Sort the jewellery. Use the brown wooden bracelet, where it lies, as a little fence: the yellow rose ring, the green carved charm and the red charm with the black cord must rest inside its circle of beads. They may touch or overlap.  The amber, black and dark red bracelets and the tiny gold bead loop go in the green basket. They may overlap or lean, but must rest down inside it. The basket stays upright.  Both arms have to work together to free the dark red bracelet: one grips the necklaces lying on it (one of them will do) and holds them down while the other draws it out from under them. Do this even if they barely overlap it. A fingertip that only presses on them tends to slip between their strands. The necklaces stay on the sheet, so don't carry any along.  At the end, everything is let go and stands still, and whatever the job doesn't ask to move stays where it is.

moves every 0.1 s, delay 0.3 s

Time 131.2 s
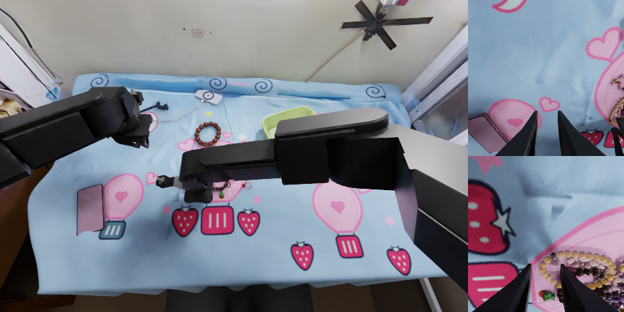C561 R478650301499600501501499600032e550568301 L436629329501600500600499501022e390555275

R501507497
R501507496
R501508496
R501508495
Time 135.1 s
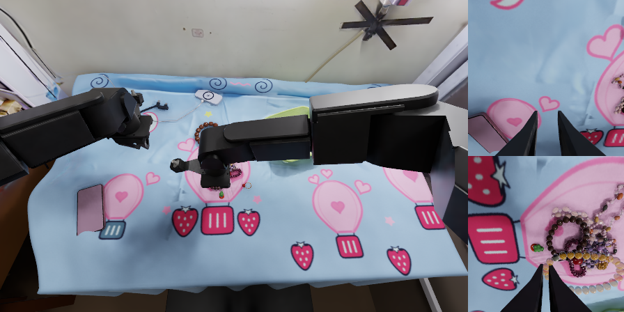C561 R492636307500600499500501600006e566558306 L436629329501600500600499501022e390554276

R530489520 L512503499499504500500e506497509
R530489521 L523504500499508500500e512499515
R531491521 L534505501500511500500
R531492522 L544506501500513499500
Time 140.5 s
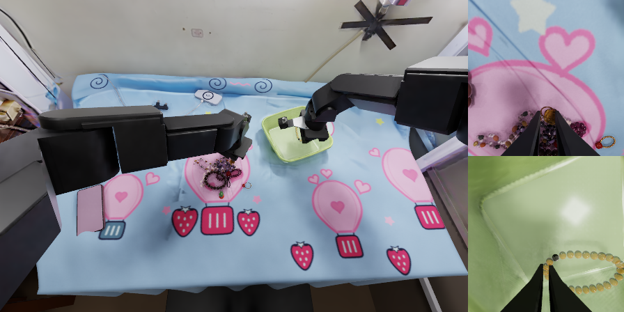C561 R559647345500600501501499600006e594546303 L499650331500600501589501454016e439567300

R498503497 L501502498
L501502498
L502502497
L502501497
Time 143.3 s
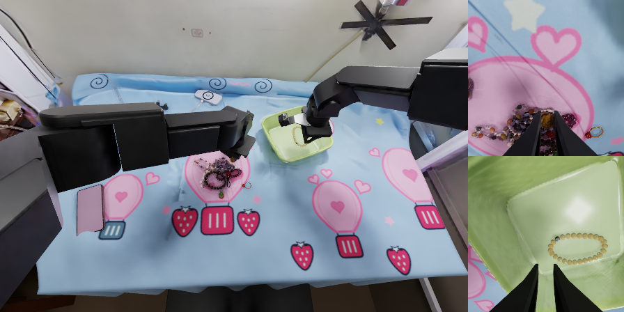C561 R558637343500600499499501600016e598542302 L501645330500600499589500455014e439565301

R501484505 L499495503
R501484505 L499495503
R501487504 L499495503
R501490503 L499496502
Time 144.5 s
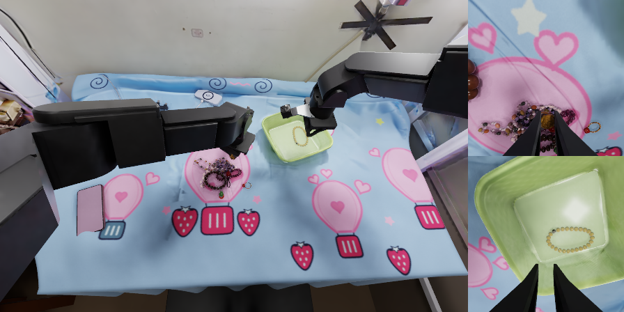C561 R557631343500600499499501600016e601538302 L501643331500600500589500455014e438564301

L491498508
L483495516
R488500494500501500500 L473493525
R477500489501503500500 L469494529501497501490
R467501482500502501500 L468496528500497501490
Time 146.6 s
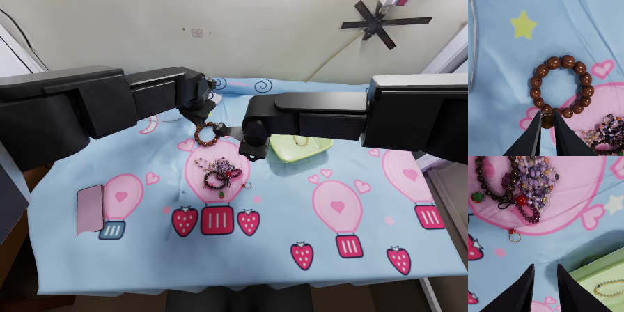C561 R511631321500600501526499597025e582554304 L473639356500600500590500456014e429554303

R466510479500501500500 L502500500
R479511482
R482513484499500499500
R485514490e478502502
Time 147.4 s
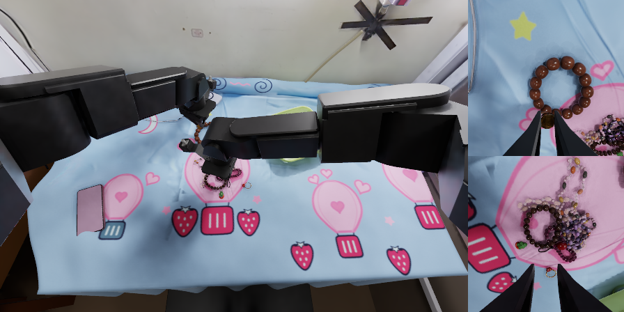C561 R491637309500600500531500595025e565559306 L473640357500600500590500455014e429554304

R493510496
R493510495e487500501
R493511493e486500500
R494510493
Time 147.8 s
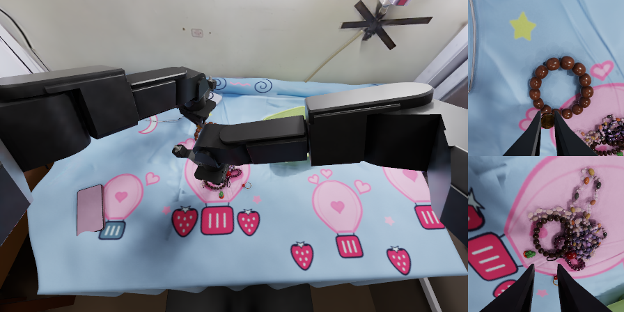C561 R488638309500600501531499595025e560560306 L473640357500600500590500455014e429554304

R493507498
R496506498
R498505498
R498504498
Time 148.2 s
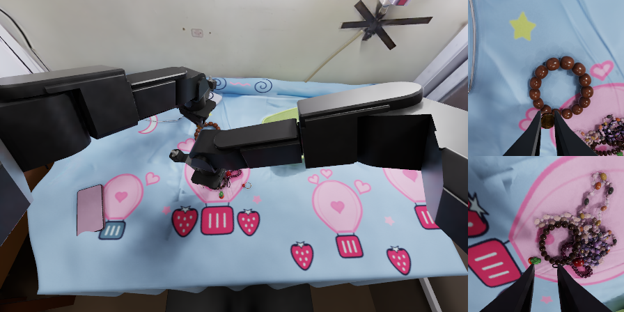C561 R486640307500600501531499595025e558560306 L473640357500600500590500455014e429554304

R498504498
R498504497
R498504497
R498503498
R499503498
R500503498
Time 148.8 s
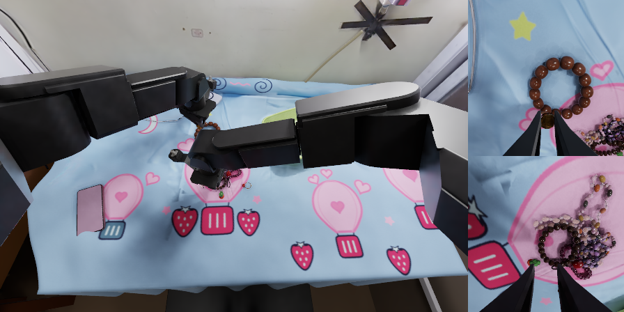C561 R486641307500600501531499595025e557560306 L473640357500600500590500455014e429554304

R500502498
hold
hold
hold
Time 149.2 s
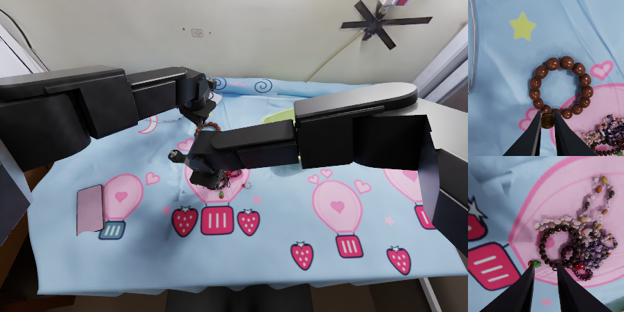C561 R486641307500600501531499595025e556560306 L473640357500600500590500455014e429554304

R499510499500499500500 L503509497
R499517499499498500500 L505515494
R500517499 L505517491
R502511501 L501518491499500502490
R501507503501499500500 L499516495
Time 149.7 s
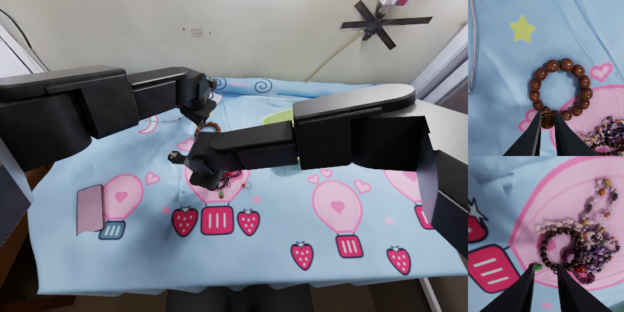C561 R485644306499600500529500596025e556561305 L475641357501600501589499455014e430555304

R501506501 L498514496
R501505500 L497514495
R500504500 L496514496
R500504501 L496513497
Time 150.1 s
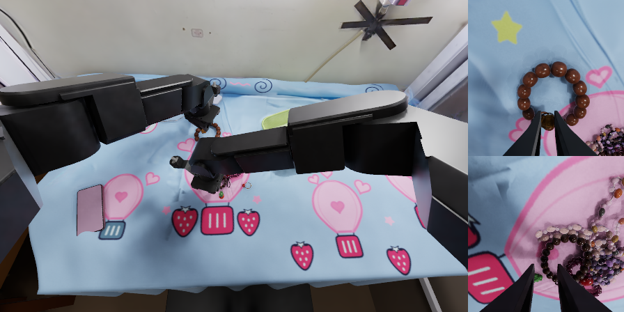C561 R485648307500600500528500596025e554563304 L476645356501600501590499456014e432557303

R500503501 L497511496
R501505501 L496508496
R500506500 L496506496
R500505500 L496505497
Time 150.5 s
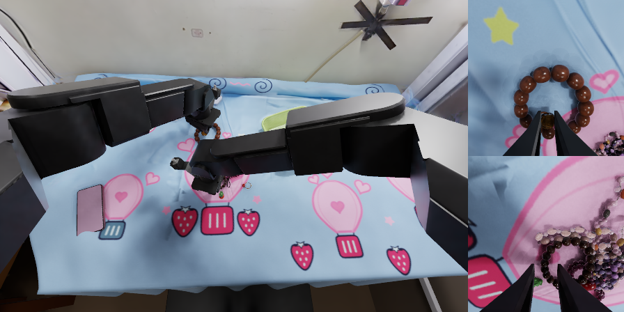C561 R485649307500600500528500596025e554564304 L476648355501600501590499456014e434558303

R500502500 L497505497
L497505496499500501514
L498504497499500500510
L499503498499500500508
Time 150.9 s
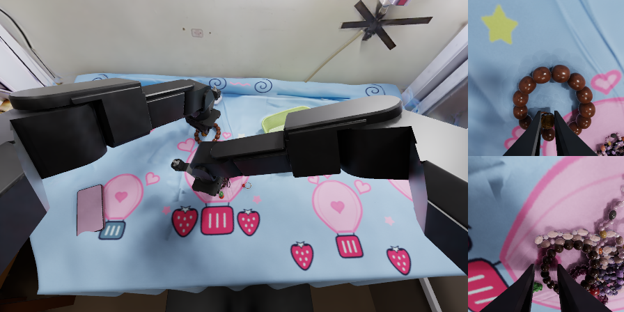C561 R485651307500600500528500596025e553564303 L476648355501600501590500456014e434559303

L498501499
hold
hold
hold
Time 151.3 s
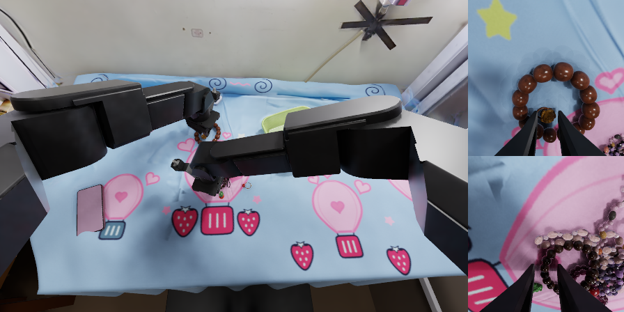C561 R485651307500600500528500596025e553564303 L475649355500600500590500456022e434559303

hold
R500500500500500500475
R501500500500500500475
R500500500500500500487
R500500500500500500494
R500500500500500500494
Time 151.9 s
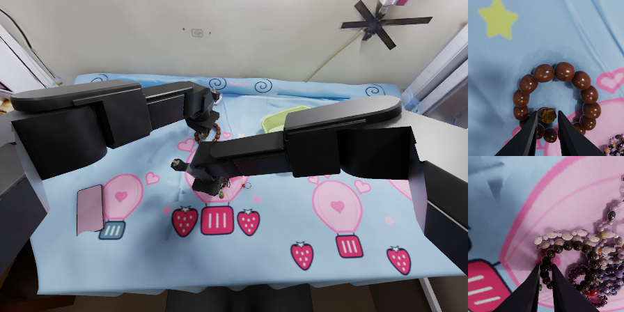C561 R485651307500600500528500596007e553564303 L475649355500600500590500456022e434559303

R501500500500500500494
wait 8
R497488503
R495477505
R498467505
R503460507
R519469506
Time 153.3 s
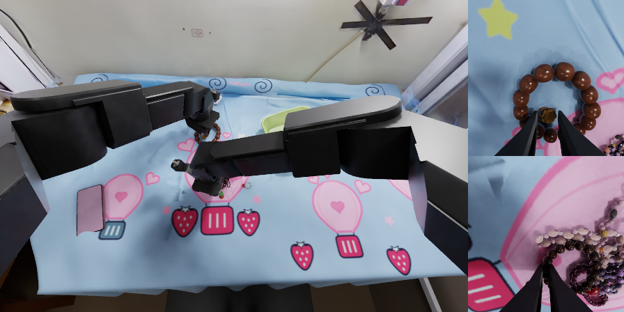C561 R485649306502600500527500596007e554563304 L475649355500600500590500456022e434559303

R532481505
R539488505
R538488506
R535487506
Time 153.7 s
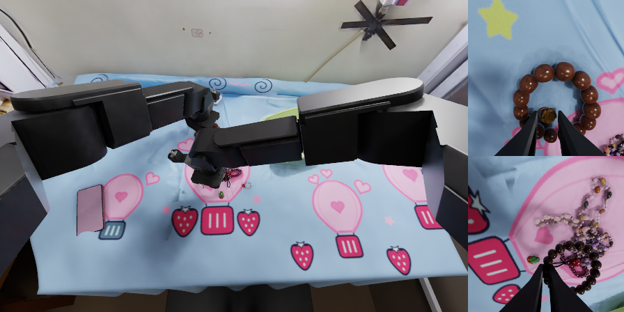C561 R490639308500600501527499596007e561558307 L475649355500600500590500456022e434559303

R535487506
R535487509 L501489502
R535488511 L501478503
R535489515 L504470498502499499500
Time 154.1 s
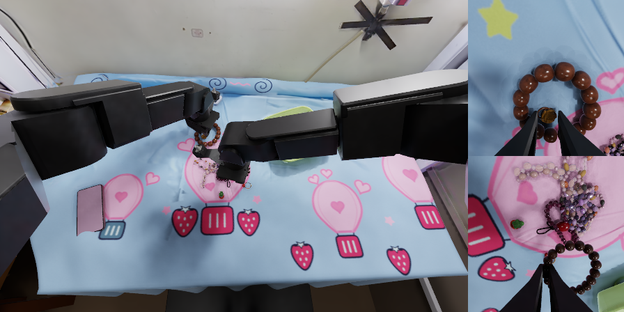C561 R505636310501600500527500596007e575554306 L475649355500600500590500456022e434559303

R534490517 L499464494503497499500
R532491522 L500473482502495498500
R531492526 L504484473502493498500
R530494532 L508491465501492498506
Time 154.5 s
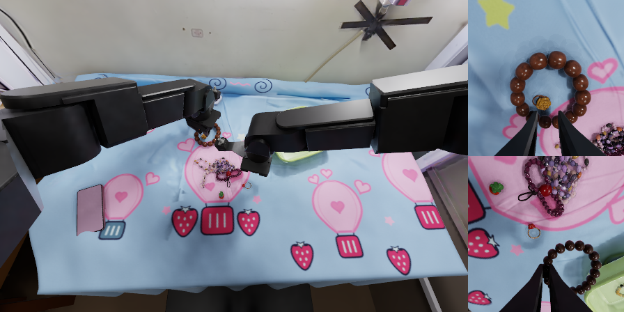C561 R518633314500600500526500597007e587548305 L475643351498600498591501459022e430558302

R530495535501504499494 L508496460499493498506
R528496538501504499494 L508498459499492497506
R526496539501503500494 L508496463501491497500e486516484
R526496541501504500494 L512495464501493498500
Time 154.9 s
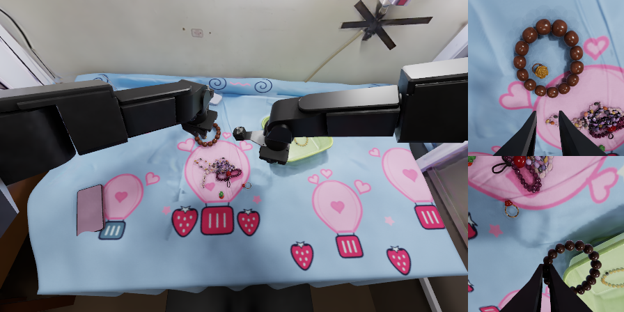C561 R529632322500600499525501597007e593544304 L475639340498600500596502472027e422558298

R528496541501504499494e504495499 L515496464500494498500
R527496541501504499494e502496500 L518496467500495498500
R526497540502505500494 L520497468501495498500
R525499536502504500494 L523498468501495498500
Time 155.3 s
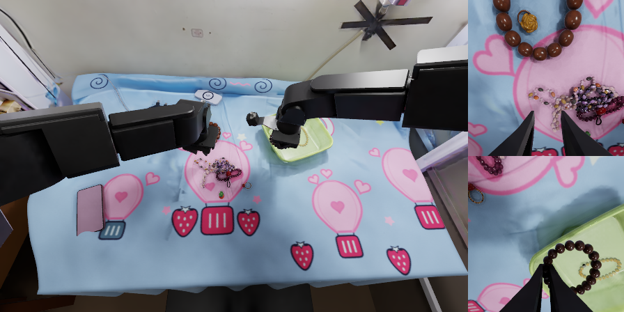C561 R537631334500600498524502597007e594541304 L477639326498600500599502486029e418564294

R521496534502503499494 L527497469500496497500
R513494525502502499494 L525496480500500497500
R502495514 L520497484501500497500
R498496506 L513499486502497499500
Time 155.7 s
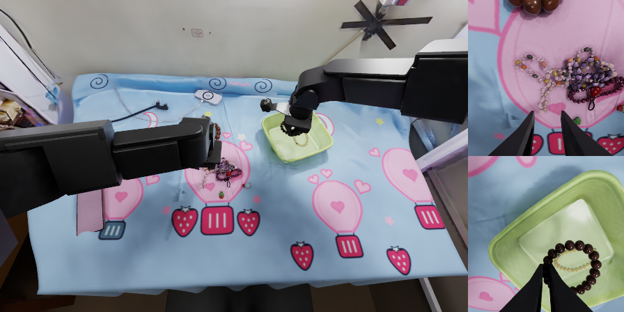C561 R547632345500600498527502596007e594540304 L481639314497600499600503497029e420569291

R497496505 L516501481500498498500
R497496505 L517500485500499498500
R497496505 L513500490
R498496504 L509501492e504511493
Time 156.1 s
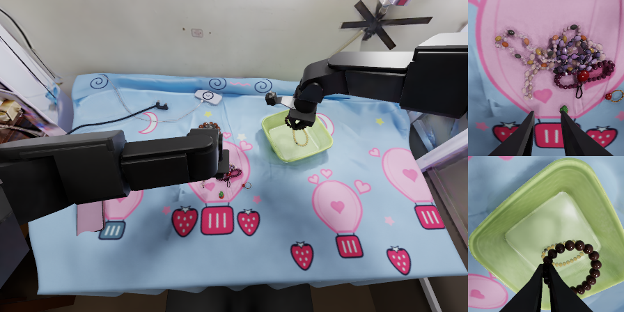C561 R548632348500600499528501596007e594539305 L486640308498600499600502501029e423573290

R500497503 L508502491e503511492
L509504489
L510501493
L509500494
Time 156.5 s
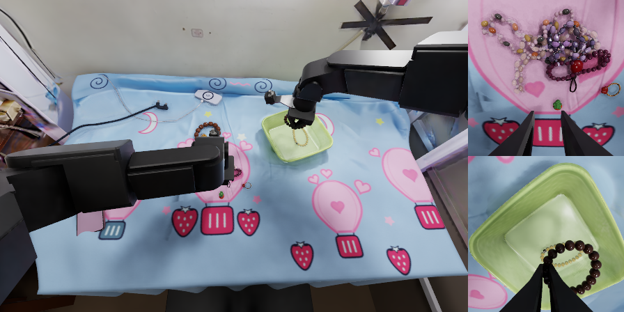C561 R547631349500600500528500596007e593539305 L487641305497600501600502501029e425576288

L508500495
L507499496
L506498498
L506497499
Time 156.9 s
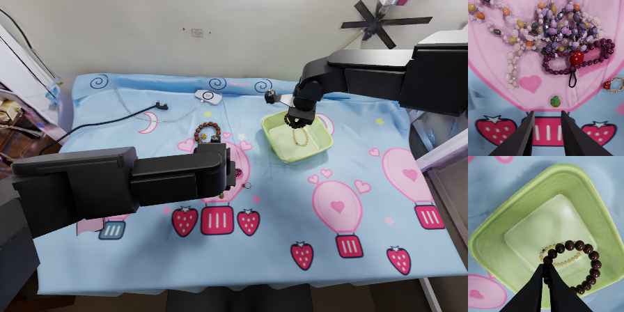C561 R547631349500600500528500596007e593539305 L489642303498600500600502501029e425578287

L506497499
L506497499
L505498500
L502499500
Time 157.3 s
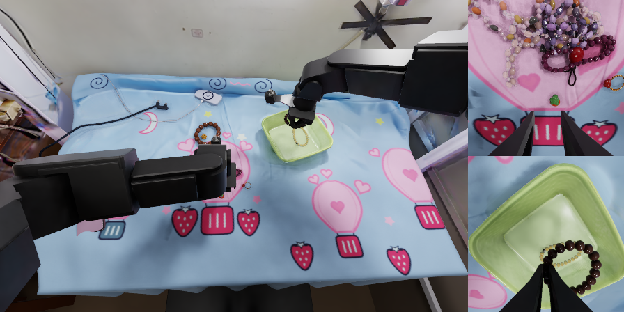C561 R547631349500600500528500596007e593539305 L489642302498600500600502501029e426579286

hold
hold
hold
hold
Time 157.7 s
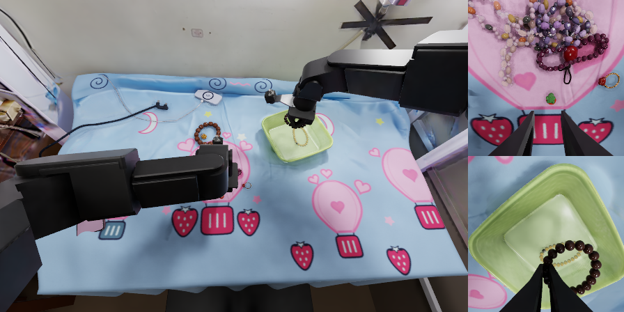C561 R547631349500600500528500596007e593539305 L490642302499600500600501501029e426580286

R500511500 L502510500
R499521500 L504520499499500499500
R500528498 L502520498
R500531492 L496515501
R502529491 L495508505
R502519494 L496506504
R501516495 L497507501
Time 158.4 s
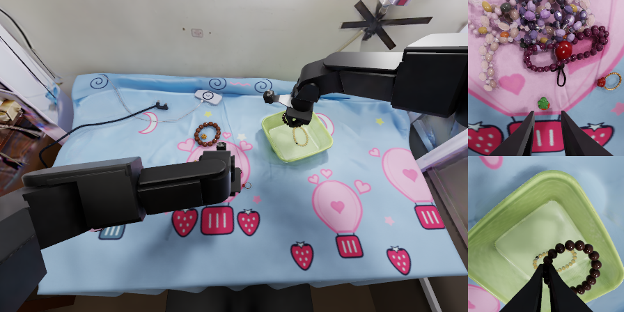C561 R546636351499600502528499596007e590541306 L492647301501600500600499500029e427583283

R500516494 L497507502e501507493
R500517492 L497507502e501507493
R500515492 L497507500
R500514494 L497507501
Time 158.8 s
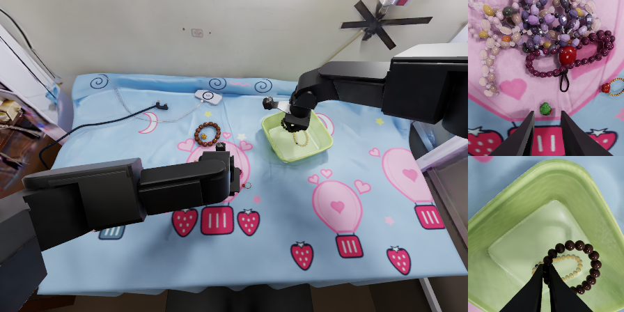C561 R547640352499600502528498596007e588544306 L492648302501600500600499499029e427583282

R500515494 L498506502
R500516492 L497507502
R500515492 L497507501
R501511493 L496505502
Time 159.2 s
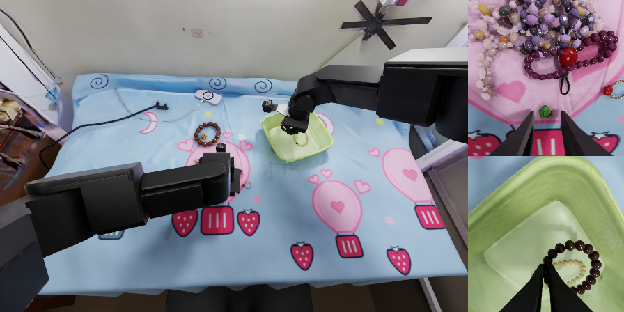C561 R547643352499600502528498596007e586546306 L492649302501600500600499500029e427585281

R500508494 L497504502
R500507493 L497503502
R500507493 L497503502
R500507493499500499514 L497503502
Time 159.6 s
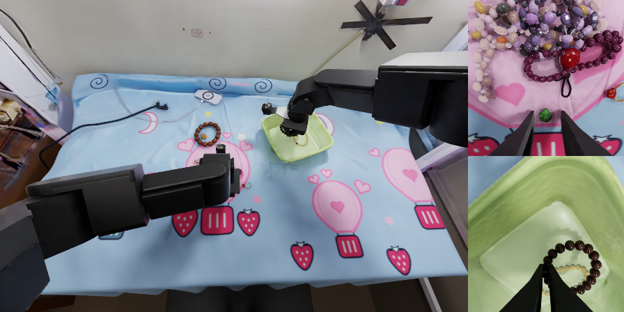C561 R547645351499600502528499596007e585547306 L492650302501600500600499500029e427586280

R500507493499500499512 L498502501
R499506493499500499510
R499504495
R498501497
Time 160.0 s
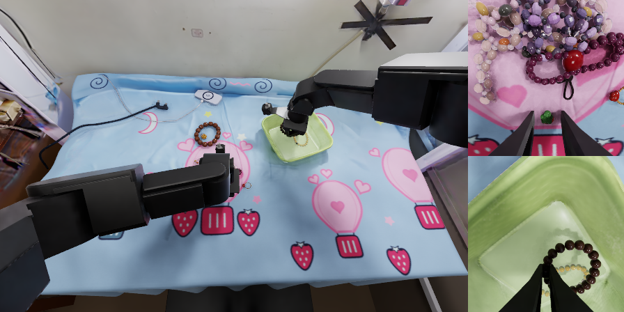C561 R547646351499600502529499596017e585547306 L491651302500600500600500501029e428586280

R499501499
R500501499 L500500500500500500471
R500501500 L500500500500500500471
L500500500500500500484
